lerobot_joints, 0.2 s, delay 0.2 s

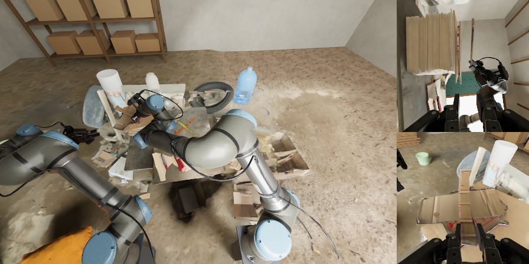R joints -40 -132 -73 -17 93 -9, 682 307 228, 47 61 -64, 83 -55 9, 28. L joints -36 -147 -54 -163 40 96, 594 549 180, 27 -96 6, -8 4 100, 30. Camera -63 -51 897, 65 -2 -76, -6 -100 -2
{"right_j1.pos": -40.4, "right_j2.pos": -131.6, "right_j3.pos": -72.7, "right_j4.pos": -17.5, "right_j5.pos": 92.9, "right_j6.pos": -8.8, "right_grip.pos": 32, "left_j1.pos": -35.6, "left_j2.pos": -147.0, "left_j3.pos": -53.7, "left_j4.pos": -163.3, "left_j5.pos": 40.1, "left_j6.pos": 96.4, "left_grip.pos": 34}

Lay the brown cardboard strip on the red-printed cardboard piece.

{"right_j1.pos": -40.4, "right_j2.pos": -132.3, "right_j3.pos": -74.2, "right_j4.pos": -14.9, "right_j5.pos": 93.7, "right_j6.pos": -8.7, "right_grip.pos": 0, "left_j1.pos": -35.6, "left_j2.pos": -147.0, "left_j3.pos": -53.7, "left_j4.pos": -163.3, "left_j5.pos": 40.1, "left_j6.pos": 96.4, "left_grip.pos": 35}
